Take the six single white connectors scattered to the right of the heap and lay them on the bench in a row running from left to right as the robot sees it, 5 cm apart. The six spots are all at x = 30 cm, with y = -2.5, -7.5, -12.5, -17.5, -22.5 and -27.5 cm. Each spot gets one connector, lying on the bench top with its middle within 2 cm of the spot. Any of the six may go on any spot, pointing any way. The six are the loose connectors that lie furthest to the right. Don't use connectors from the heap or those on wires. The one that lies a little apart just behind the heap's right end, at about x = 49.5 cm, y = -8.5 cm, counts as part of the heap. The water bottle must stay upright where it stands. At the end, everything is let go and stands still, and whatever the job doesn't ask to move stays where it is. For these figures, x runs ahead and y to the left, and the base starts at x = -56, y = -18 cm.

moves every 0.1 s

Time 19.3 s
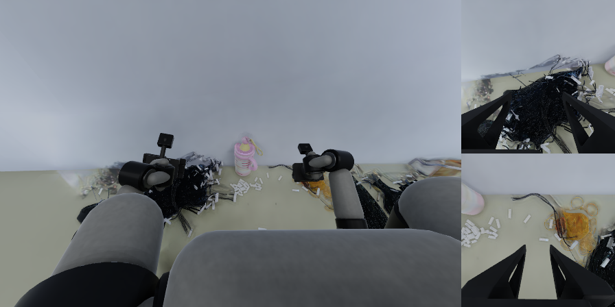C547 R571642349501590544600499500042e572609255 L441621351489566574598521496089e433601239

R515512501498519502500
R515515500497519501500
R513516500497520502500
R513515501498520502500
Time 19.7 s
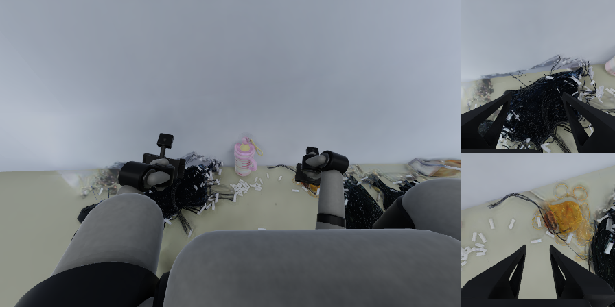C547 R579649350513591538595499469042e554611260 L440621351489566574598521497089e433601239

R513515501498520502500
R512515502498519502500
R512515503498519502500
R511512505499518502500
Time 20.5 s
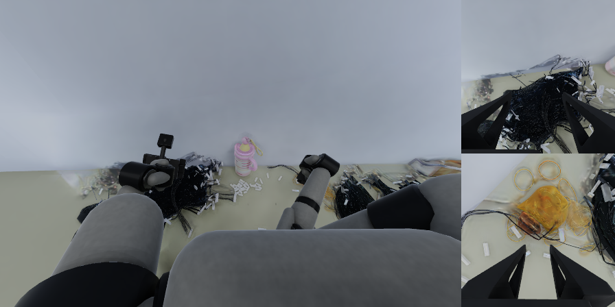C547 R588660349525594525574499432042e535604274 L440622351489566574598521497089e433601239

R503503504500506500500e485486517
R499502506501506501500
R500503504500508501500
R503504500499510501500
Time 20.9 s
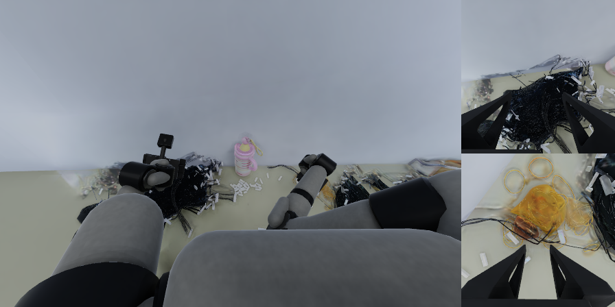C547 R590663350526594522566500425042e531599279 L440622351489566574598521497089e433601239

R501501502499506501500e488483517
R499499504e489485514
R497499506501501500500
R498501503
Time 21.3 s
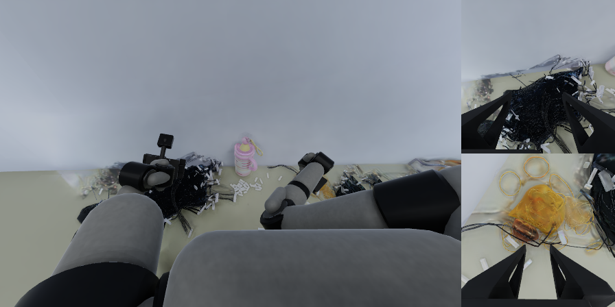C547 R590664351527594521562500422042e528594284 L440622351489566574598521497089e433601239

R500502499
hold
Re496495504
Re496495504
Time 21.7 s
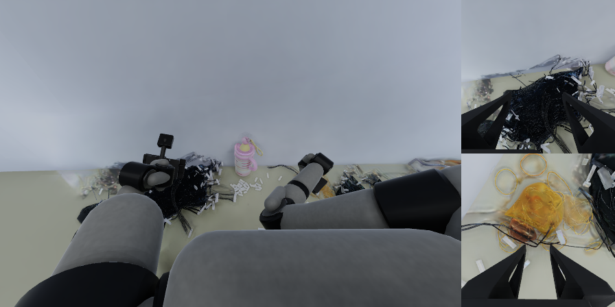C547 R590665350527594520562499421042e528593284 L440622351489566574598521497089e433601239

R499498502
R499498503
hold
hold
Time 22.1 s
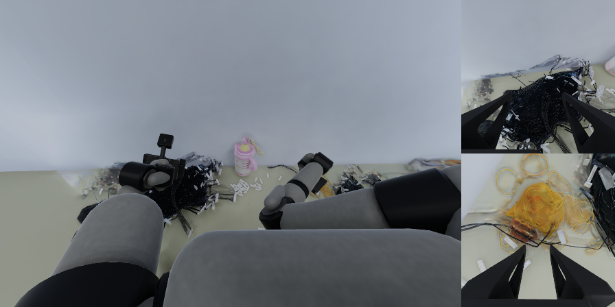C547 R590665351527594520562499421042e528593285 L440622351489566574598521497089e433601239

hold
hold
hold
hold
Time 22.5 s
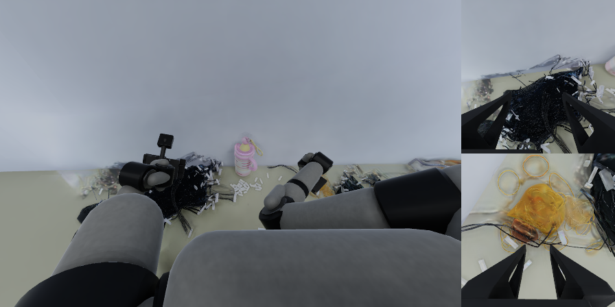C547 R590664351527594521562499421042e527593285 L440622351489566574598521497089e433601239

R500498499500500500483
R500496499500500500483
R500494498500495501492
R500491498500490501500
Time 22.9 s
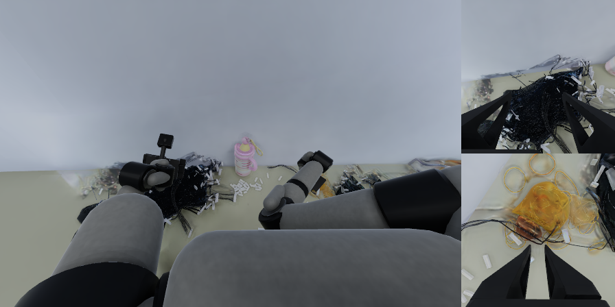C547 R588664351524594522564501423023e527593285 L440622351489566574598521497089e433601239

R503492493500487499500
R505495485498486499500
R503499482497485499500
R504498484498483499500
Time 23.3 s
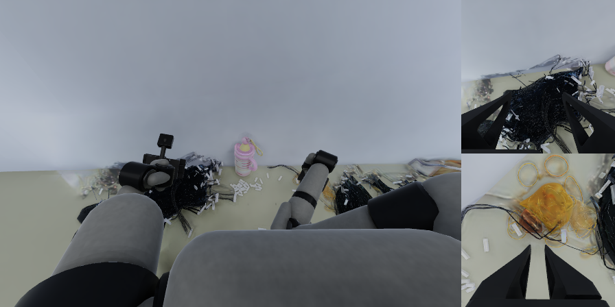C547 R587661349518595527581501441024e535603274 L440622351489566574598521497089e433601239

R503498485498482499500
R505499484498482499500
R500499486499480500500
R500499487499479500500
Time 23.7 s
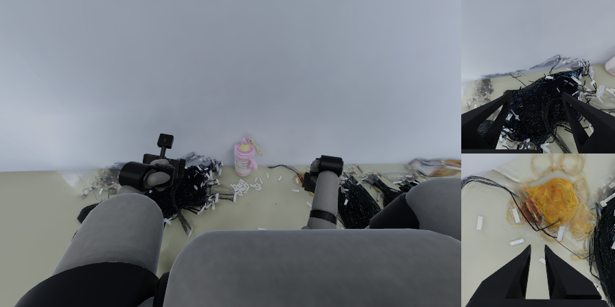C547 R588661344510595529594501465024e552610261 L440622351489566574598521497089e433601239

R500500486498479499500
R500499486498480499500
R499498487499480500500
R498500486498479500500
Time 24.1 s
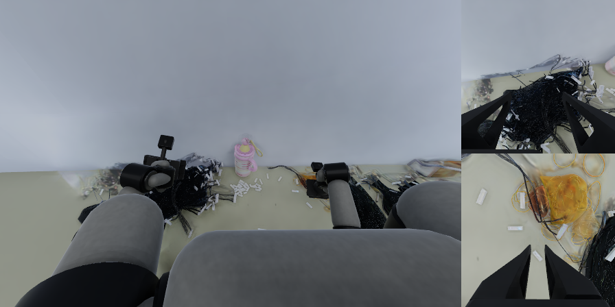C546 R591662342501596529600500494024e576610254 L444623351487567574598520498089e438601238

R498502486498479499500
R497502487498479500500
R496502487498480500500
R497502488499482500500
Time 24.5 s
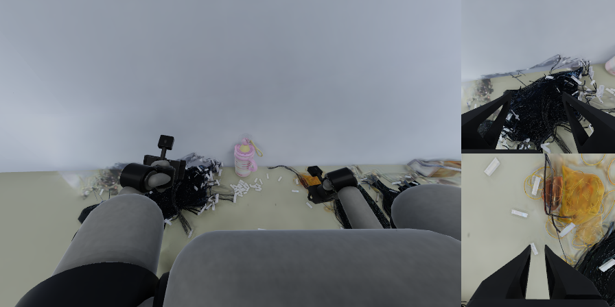C546 R591663338494596527598500522024e591605248 L444623351487566574598521498089e438601238

R496501491499489500500
R496503491499491500500
R493503493499489501500
R494504491498488501500
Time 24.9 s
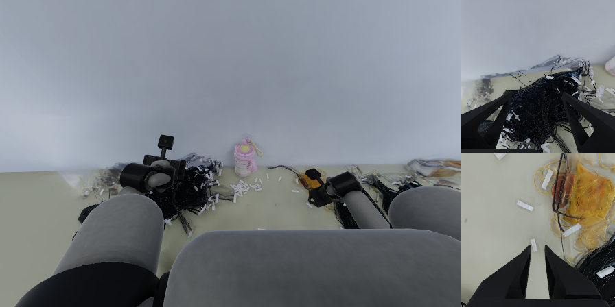C546 R591664335491596525594499535024e597601245 L444623351487566574598521498089e438601238

R495504493498488500500
R495505493498487500500
R495505495499492501500
R498504496
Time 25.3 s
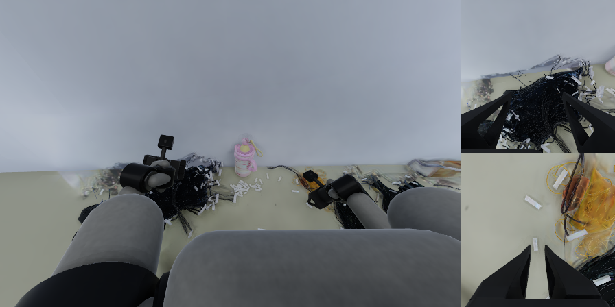C546 R591665335489597523588499547024e602598245 L444623351487566574598521498089e438601238

R497504496
R497503496
R497502497
R497501497
R497501497
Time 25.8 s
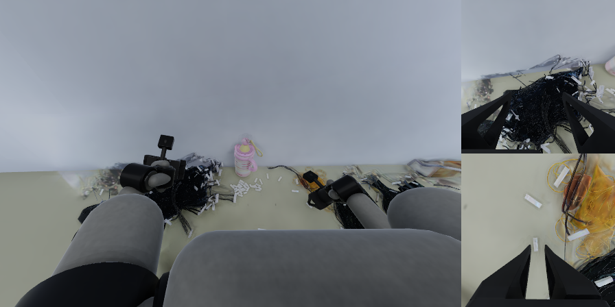C546 R591666334488597523588499548024e602598244 L444623351487566574598521498089e438601238

R497501497
R498501498
hold
hold
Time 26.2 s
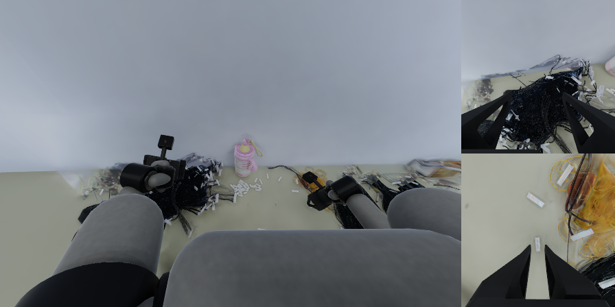C546 R590667333488597522588500548024e602598244 L444623351487566574598521498089e438601238

hold
R500502500500497500500
R499505500500495500500
R501506499499495500500
R501504500500496500500
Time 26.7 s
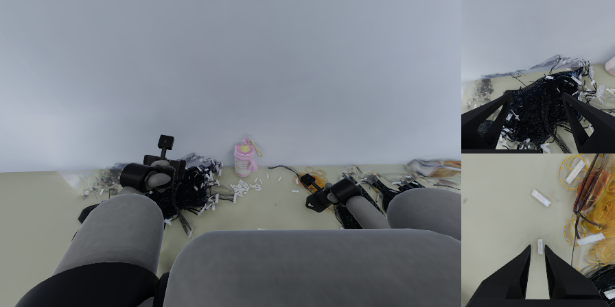C546 R589670333485597521585501552024e603597244 L444623351487566574598521498089e438601238

R502503501
R501502501
R502502500
R502501501
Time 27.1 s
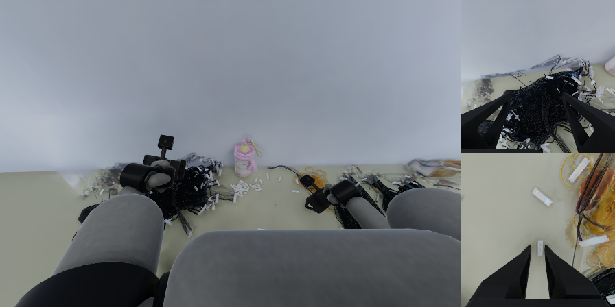C546 R589671333485597521584501554024e603597244 L444623351487566574598521498089e438601238

R502501501
R502501501
R502501500499500499483
R502501500500500499483
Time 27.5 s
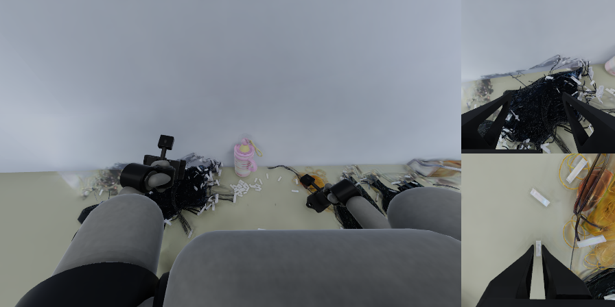C546 R590671333485597521584501554010e603597245 L444623351487566574598521498089e438601238

R501501499500500499494
hold
hold
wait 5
R500496498500499500495
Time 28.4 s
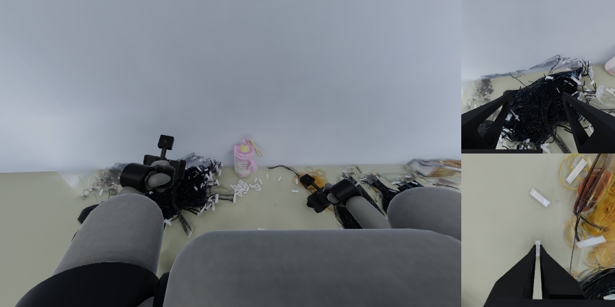C546 R590671334485597521584501554006e604597244 L444623351487566574598521498089e438601238

R499491497500498500495
R496488489500495499495
R494484484500493499506
R492488480500493499500
